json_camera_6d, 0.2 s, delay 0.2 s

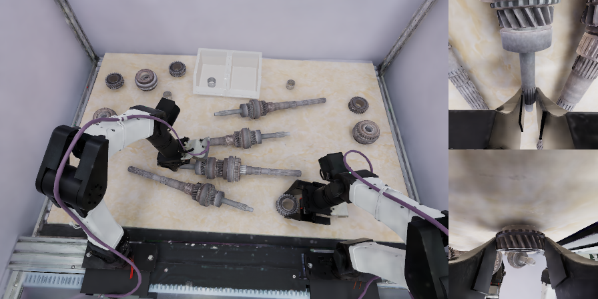R 199 169 837, -38 41 83, -5 89 -46, 67. L -153 52 890, 37 53 76, -12 84 -53, 17. Camera 840, 0 -46 -89
{"right": {"position": [0.199, 0.169, 0.837], "rotation": [0.925, 0.213, 0.314, -0.049, 0.888, -0.458], "gripper": 0.067}, "left": {"position": [-0.153, 0.052, 0.890], "rotation": [0.923, -0.107, -0.370, -0.116, 0.840, -0.530], "gripper": 0.017}}

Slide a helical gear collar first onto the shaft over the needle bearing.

{"right": {"position": [0.200, 0.154, 0.809], "rotation": [0.912, 0.037, 0.409, 0.114, 0.934, -0.338], "gripper": 0.050}, "left": {"position": [-0.153, 0.052, 0.890], "rotation": [0.923, -0.106, -0.370, -0.115, 0.840, -0.530], "gripper": 0.000}}
